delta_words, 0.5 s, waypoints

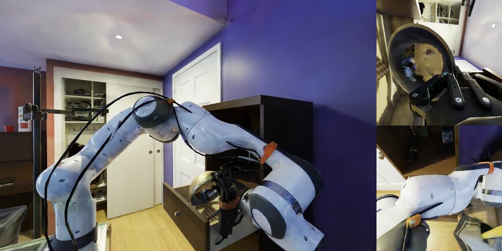R 105 209 613, -47 -17 86, 2 -98 -18, 10. Camera 493, 0 0 100, 100 0 0

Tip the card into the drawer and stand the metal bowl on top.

R left 10 up 15 away 3 tipleft 2 close 10
